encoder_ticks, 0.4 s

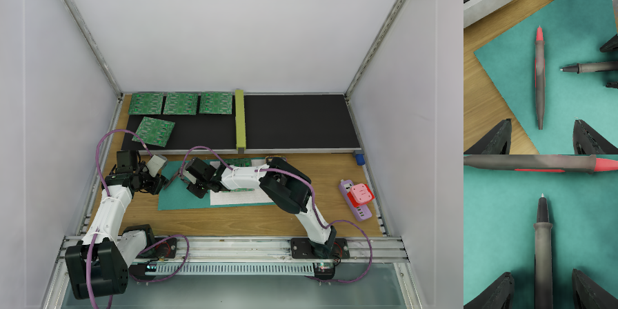R joints 63 125 81 -12 0 0, 242 162 17, 26 50 -83, 89 -46 -1, 41. L joints 8 56 33 -39 21 33, 235 274 95, 48 -30 -83, -51 -86 1, 42. Camera -164 7 950, 51 0 -86, 0 -100 0
2759,3466,2968,1915,2047,2051,41,2136,2687,2421,1603,2285,2425,42

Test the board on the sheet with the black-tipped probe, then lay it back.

2758,3467,2966,1916,2047,2050,0,2136,2687,2421,1603,2285,2425,41
